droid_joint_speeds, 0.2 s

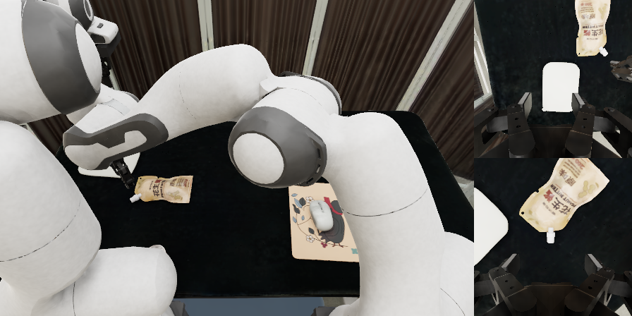R joints 42 43 23 -82 -18 121 71, 362 373 143, 0 -1 -100, -73 -69 0, 85. L joints 7 7 11 -111 -1 117 66, 554 433 302, 0 0 -100, -100 3 0, 52. Camera -123 20 825, 64 3 -77, 4 -100 0

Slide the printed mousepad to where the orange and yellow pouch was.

done
